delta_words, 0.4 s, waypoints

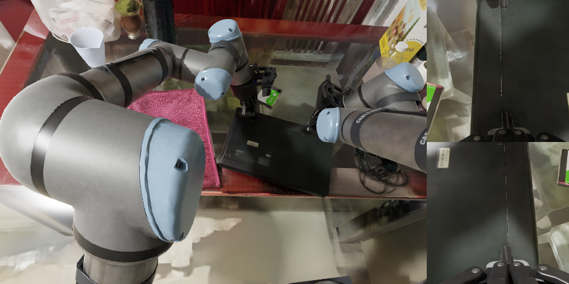R 332 700 467, -40 91 13, 29 0 96, 0. L 174 701 515, 40 91 -12, -30 1 -95, 0. Camera 762, 5 86 51, 100 -6 0

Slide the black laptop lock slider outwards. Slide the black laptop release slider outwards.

R down 7 near 1 tipaway 0 open 1 L left 2 down 7 near 1 tipaway 0
